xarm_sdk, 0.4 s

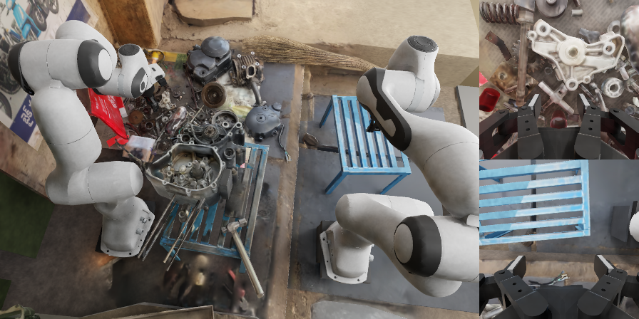R 333 -391 318, 0 1 -100, -100 -1 0, 85. L 479 420 35, 0 -1 -100, -73 -68 1, 46. Camera -282 -17 1219, 42 3 -91, 11 -99 2
right.set_servo_cartesian([333.1, -391.1, 318.0, 179.8, 0.5, -89.4])
right.set_gripper_position(850)
left.set_servo_cartesian([478.8, 419.6, 35.4, 179.5, -0.5, -47.2])
left.set_gripper_position(460)

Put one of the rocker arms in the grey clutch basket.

right.set_servo_cartesian([333.1, -391.0, 318.0, 179.8, 0.5, -89.4])
left.set_servo_cartesian([482.4, 422.7, 20.8, 179.8, 0.1, -47.3])
left.set_gripper_position(463)
